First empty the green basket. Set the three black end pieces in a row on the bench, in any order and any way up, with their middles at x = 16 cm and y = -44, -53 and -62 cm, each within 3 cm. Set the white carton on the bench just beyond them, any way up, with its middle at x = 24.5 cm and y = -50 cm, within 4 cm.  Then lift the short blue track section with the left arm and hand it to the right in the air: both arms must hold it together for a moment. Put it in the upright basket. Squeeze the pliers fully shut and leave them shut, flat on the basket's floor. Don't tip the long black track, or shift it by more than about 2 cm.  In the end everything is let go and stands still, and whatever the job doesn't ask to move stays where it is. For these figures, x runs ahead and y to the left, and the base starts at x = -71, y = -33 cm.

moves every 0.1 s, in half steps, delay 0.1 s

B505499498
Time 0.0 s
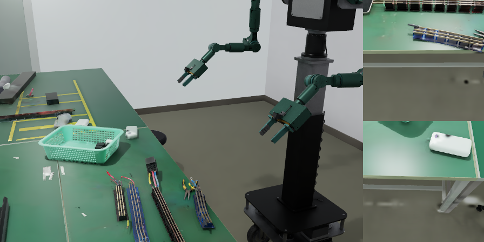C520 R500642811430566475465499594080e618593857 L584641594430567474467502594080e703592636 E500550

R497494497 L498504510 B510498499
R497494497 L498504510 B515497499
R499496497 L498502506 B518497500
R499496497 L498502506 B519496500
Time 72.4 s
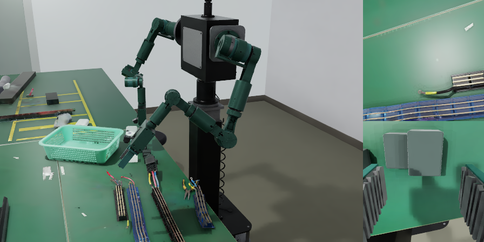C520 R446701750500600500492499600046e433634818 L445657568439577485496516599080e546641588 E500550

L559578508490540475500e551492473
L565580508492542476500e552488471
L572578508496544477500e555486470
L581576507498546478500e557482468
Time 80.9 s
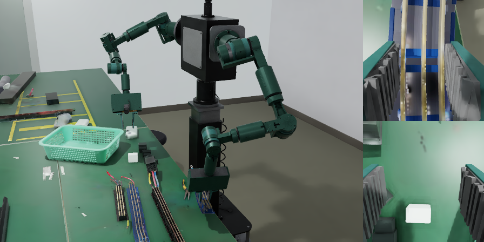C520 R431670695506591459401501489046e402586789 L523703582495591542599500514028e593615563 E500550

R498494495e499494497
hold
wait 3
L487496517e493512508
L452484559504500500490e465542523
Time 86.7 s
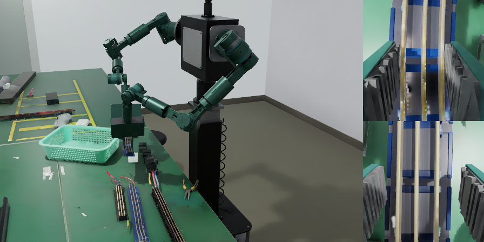C520 R432682688505591458401500488037e407593783 L436682666493591541598499519028e503629607 E500550

R500502500500500500479
R500502500500500500490
R500500500500500500490
R502500501500500500490
R500500500
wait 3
L500502500500500500523
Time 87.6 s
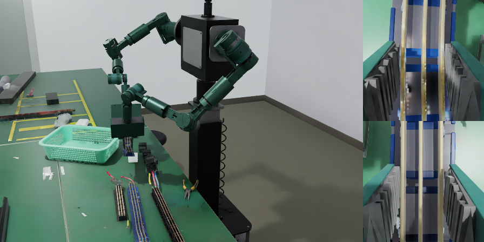C520 R432682688505590458401500488027e408593783 L436682666492591541598499519028e503629607 E500550

L500500500500500500523
L500500500500498500516
hold
hold
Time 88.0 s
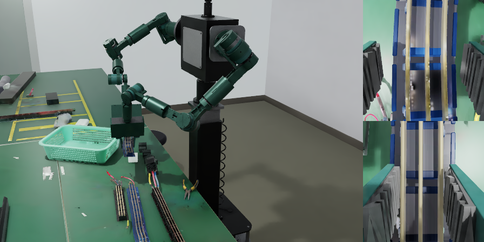C520 R433683688505591458401500488027e408594783 L436682666492591541598500519050e503629607 E500550

hold
hold
L502490494500500500530
L504478489500500500530
L503474486500500500520
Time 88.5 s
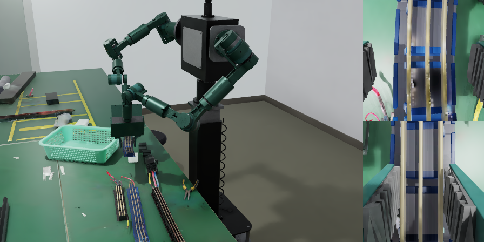C520 R433683688505591458401500488027e408594783 L436680665492591541598500519071e503628606 E500550

L501474487500500500509
L502482490
L502480490
L502476488
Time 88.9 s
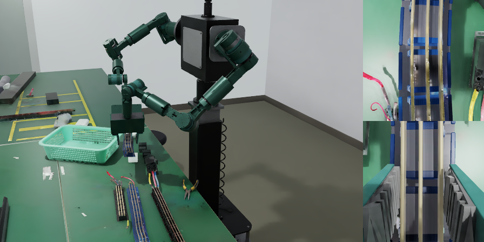C520 R433683688505591458401500488027e408594783 L436675663492591541598500519080e503627604 E500550

L502476488
L502476488
L502480490
L500490496
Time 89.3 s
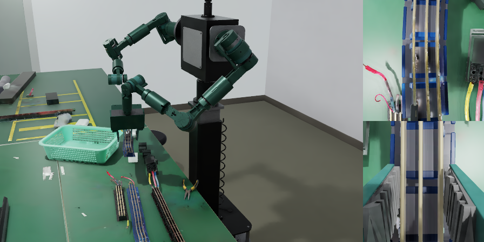C520 R433683688505591458401500488027e408594783 L437670661492591541598500519080e502626602 E500550

hold
hold
hold
R498500499500504500490e501504503
R489502502499512497490e502516511
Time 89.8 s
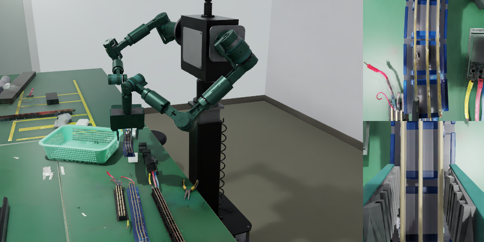C520 R433683688505591458401500488027e408594783 L437669661492591541598500519080e502626602 E500550

R472504506500524494490e504530523
R451506516501536492490e506542534
R432512527501546492490e508550546
R410516540501556492490e512556552
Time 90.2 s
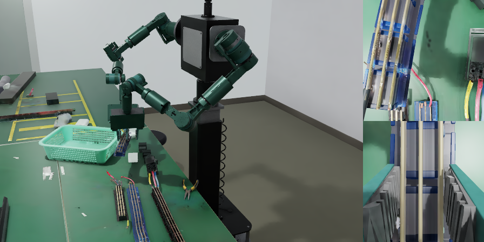C520 R423683690499590457401505514027e409602790 L437669661492591541598500519080e502626602 E500550

R384518556502566494490e514558559
R367522580503572497490e516556564
R358524602504574500490e519552567
R358528623506574502490e522548566
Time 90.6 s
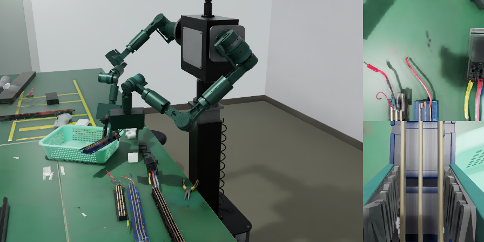C520 R396687706480591464421507562027e412613802 L437669661492591541598500519080e502626602 E500550

R366524637507572505490e521540564
R382518639506566507490e519532557
R406512627506556507490e516526547
R431508602506542507490e512518535
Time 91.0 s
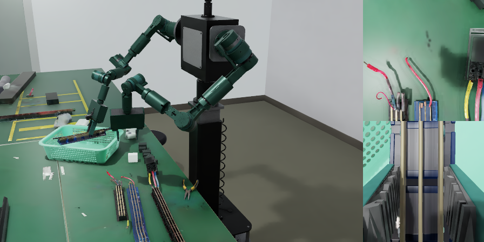C520 R371691734463591483460501592027e416620813 L437669661492591541598500519080e502626602 E500550

R459504563503526503490e507510520
R486502525502510501490e503504510
R498500506
hold
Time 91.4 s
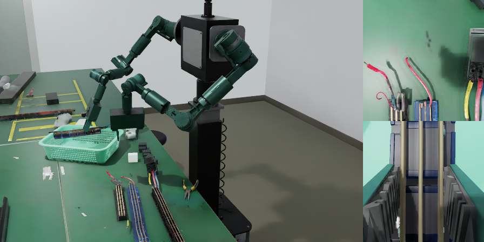C520 R366691742460591489470498595027e417622817 L437669661492591541598500519080e502626602 E500550

hold
hold
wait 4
R499512502
R499524502
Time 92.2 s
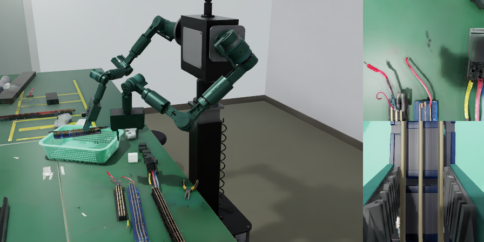C520 R365692742459591489470499595027e418622817 L437669661492591541598500519080e502626602 E500550

R500528500
R501528498
R500528500
R499528502
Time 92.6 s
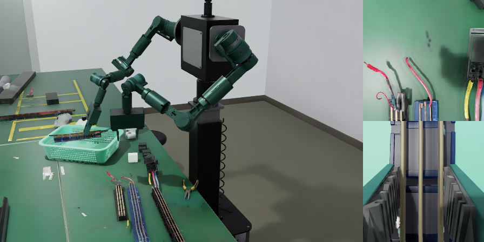C520 R365698743460591489471498596027e419624816 L437669661492591541598500519080e502626602 E500550

R500528500
R502518501499498502490
R500518500
R500526500
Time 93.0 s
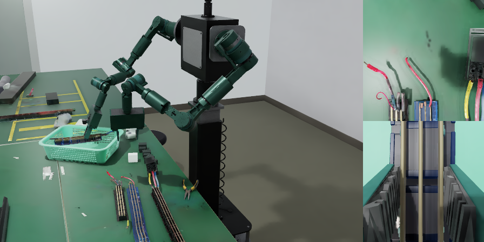C520 R366702742459590488470499595027e421625816 L437669661492591541598500519080e502626602 E500550

R500528500
R500528500
R499528502
R500528500
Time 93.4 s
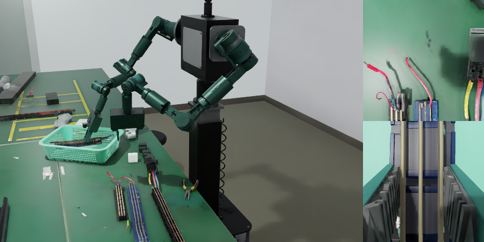C520 R365709743459590489470499595027e422626815 L437669661492591541598500519080e502626602 E500550

R500528500
R502518501
R500516500
R498524499
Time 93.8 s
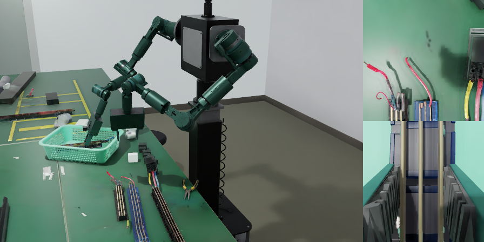C520 R365713743459590488470499595027e424627814 L437669661492591541598500519080e502626602 E500550

R500528500
R502522501
R501518498
R501510498
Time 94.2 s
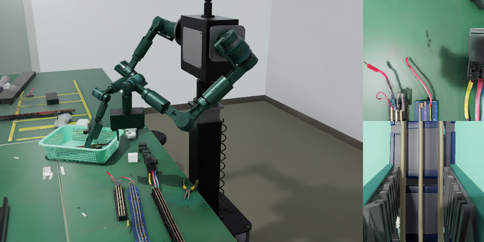C520 R365718743459590488470499595027e425628812 L437669661492591541598500519080e502626602 E500550

hold
R500500500498500499520
R499500502498500499520
R499500502500500500513
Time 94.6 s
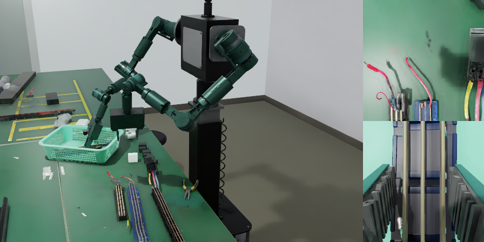C520 R365718742459590487470499595038e425628812 L437669661492591541598500519080e502626602 E500550

hold
hold
hold
hold
R500488500500500500534
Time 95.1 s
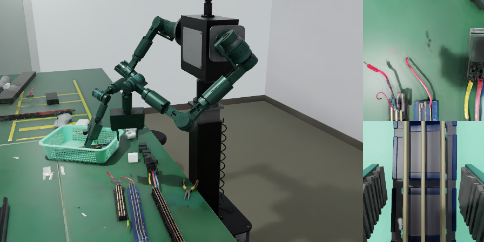C520 R365718742459590487470499595046e425628812 L437669661492591541598500519080e502626602 E500550

R500476500500500500534
R500474500500500500524
R500472500500500500513
R500474500
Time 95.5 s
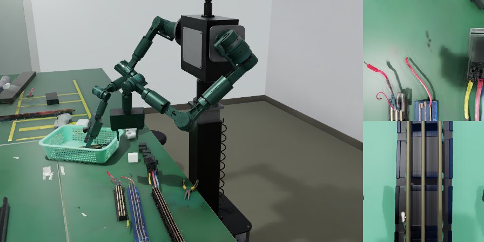C520 R366713742459590487469499595079e424627814 L437669661492591541598500519080e502626602 E500550

R497472501
R500474500
R500474500
R500472500
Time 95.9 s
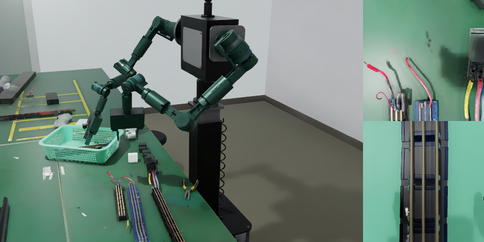C520 R365708742459590487469499595079e422626815 L437669661492591541598500519080e502626602 E500550

R497472501
R500474500
R500474500
R500472500
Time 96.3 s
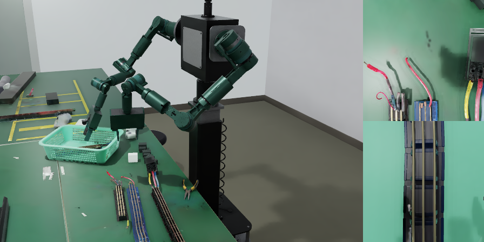C520 R365701742459590487469499595079e420625817 L437669661492591541598500519080e502626602 E500550

R499472502
R499474502
R498474499
R498472499
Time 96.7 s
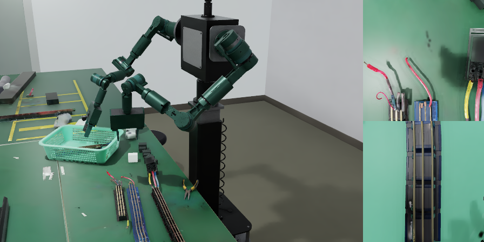C520 R365696742459590487469499595079e419623818 L437669661492591541598500519080e502626602 E500550

R500472500
R500472500
R500472500
R500472500
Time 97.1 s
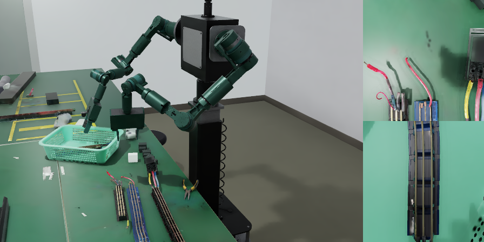C520 R366689742459590487469499595079e417621818 L437669661492591541598500519080e502626602 E500550

R500486500
R498498499
hold
hold
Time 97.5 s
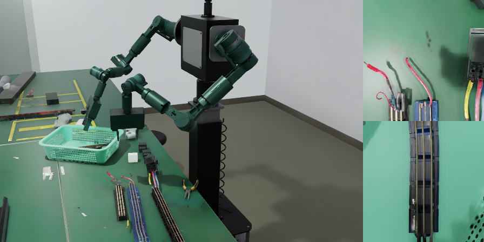C520 R365687742459590487469499595079e416621818 L437669661492591541598500519080e503627602 E500550

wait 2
L514514492496500500500e510506497
L548554469483504500500e535522486
L596596445469510497500e569540475
L639614433462518498500e600550468
L678618431460524498500e626552461
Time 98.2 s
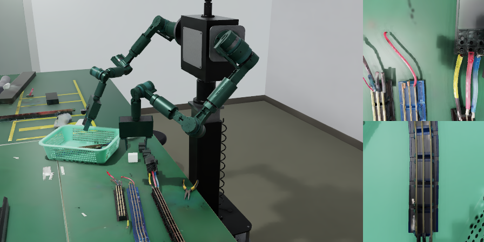C520 R365687742459590487469499595079e416621818 L455686651494597523599503511080e516633597 E500550

L697600443465526497500e635540460
L705578456472528496500e637528460
L687548471481528495500e622514465
L649526484487522495500e595504474
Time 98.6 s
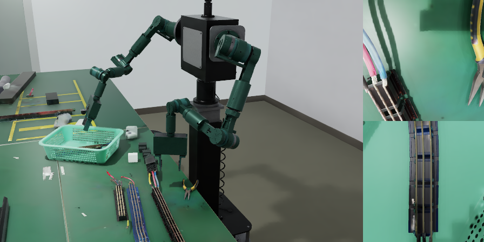C520 R365687742459590487469499595079e416621818 L497703642499600502599501489080e540639590 E500550

L594510495495512496500e559500486
L536504497e524500492
L505502498
hold
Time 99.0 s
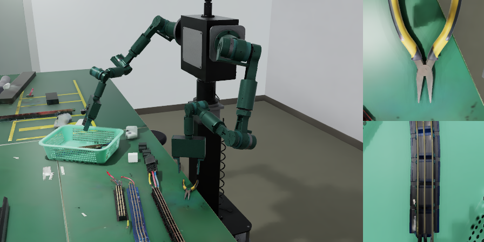C520 R365687741459590487469499595079e416621818 L509704641501600500599499485080e551640587 E500550

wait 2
L501512503
L503524503
L503528503
L502528505
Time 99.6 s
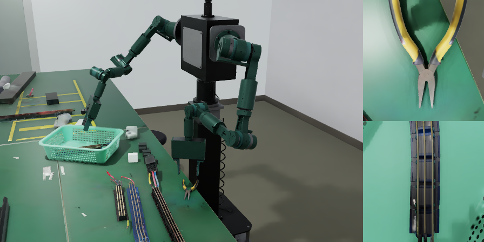C520 R365687741459590487469499595079e416621818 L508708641501600500599499485080e552640587 E500550

L502526505
L503526503497500501500
L503520503
L501520503
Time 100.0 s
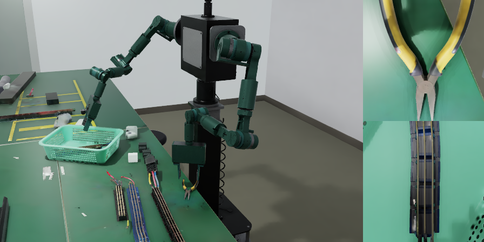C520 R365687741459590487469499595079e416621818 L509713642500600499599500485080e553640588 E500550

L500526500
L500528500
L502528501
L500526500
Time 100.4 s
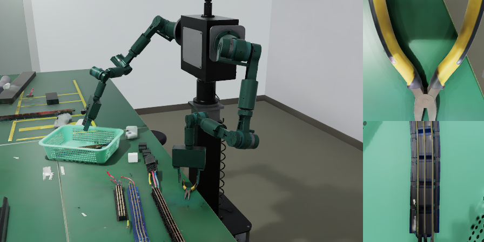C520 R365687741459590487469499595079e416621818 L509719642500600499599500486080e553640589 E500550

L500516500
L500512500
L500514500
L500508500
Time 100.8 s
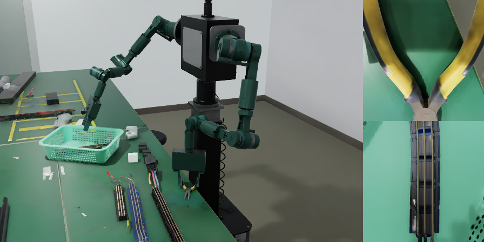C520 R365687741459590487469499595079e416621818 L509722642500600499599500486080e553641589 E500550

hold
L500500500500500500460
L500500500500500500460
L500502500500500500469
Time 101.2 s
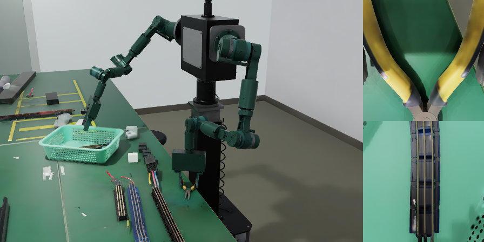C520 R365687741459590487469499595079e416621818 L509722642500600499599500486059e553641589 E500550

L500500500500500500480
L500500500500500500487
L500500500500500500487
L500500500500500500487
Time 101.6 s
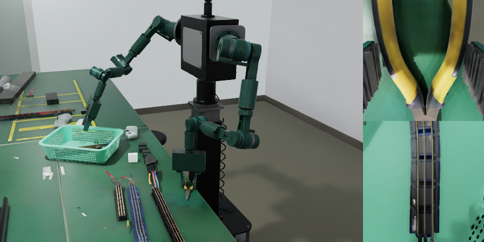C520 R365687741459590487469499595079e416621818 L509722642500600499599500486053e553641589 E500550

L500488500
L500476500
L500472500
L500474500
L500472500
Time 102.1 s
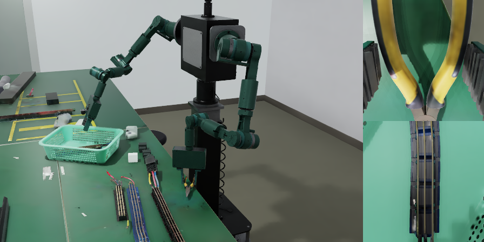C520 R365687741459590487469499595079e416621818 L509717642500600499599500485053e553641589 E500550

L500472500
L500476500
L500478500
L500474500
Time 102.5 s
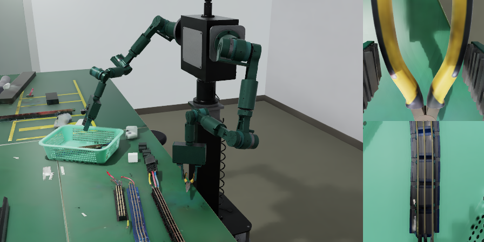C520 R365687741459590487469499595079e416621818 L509712642500600498599500485053e553640589 E500550

L500472500
L500472500
L498474499
L497472501
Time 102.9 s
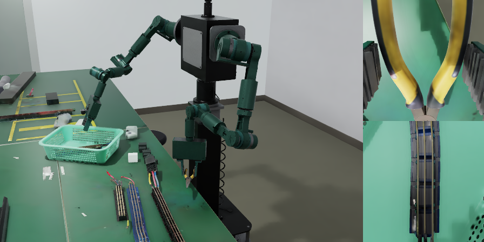C520 R365687741459590487469499595079e416621818 L509706641500600498599500485053e552640589 E500550

L500476500
L500476500e506504511
L500474500e506506513
L501472503
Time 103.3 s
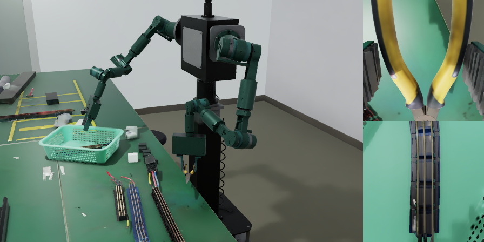C520 R365687741459590487469499595079e416621818 L509700642500600499599499485053e551641590 E500550

L500474500
L500472500
L500472500
L500478500
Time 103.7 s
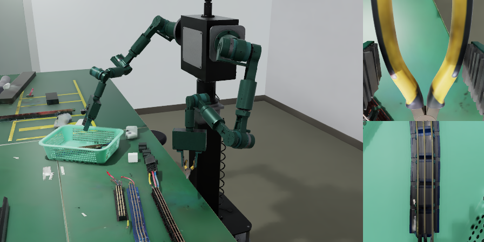C520 R365687741459590487469499595079e416621818 L509695641500600498599500485053e550641591 E500550

L500490500e508504512
Le511504511
hold
hold
